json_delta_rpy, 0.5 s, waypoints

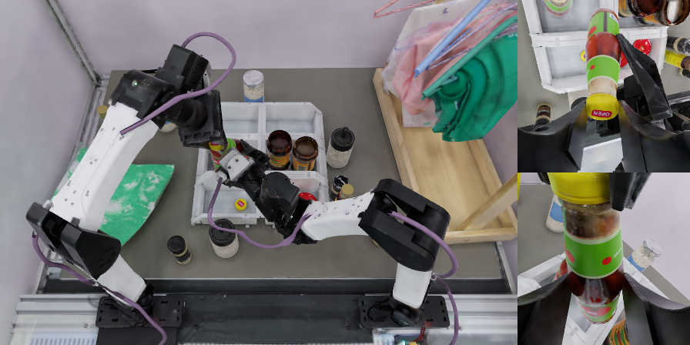R 328 83 204, 81 59 5, 50 -73 47, 51. L 297 115 290, 41 -29 -87, -4 -95 30, 31. Camera -166 7 969, 49 2 -87, 0 -100 -2

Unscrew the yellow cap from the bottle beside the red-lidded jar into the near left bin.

{"right": {"position": {"x": 0.6, "y": -1.0, "z": -0.5}, "rotation": {"roll": 0.2, "pitch": 0.2, "yaw": -0.2}, "grip": 0.12}, "left": {"position": {"x": -1.8, "y": 3.4, "z": -1.9}, "rotation": {"roll": -10.2, "pitch": 11.9, "yaw": 25.6}, "grip": 0.00}}
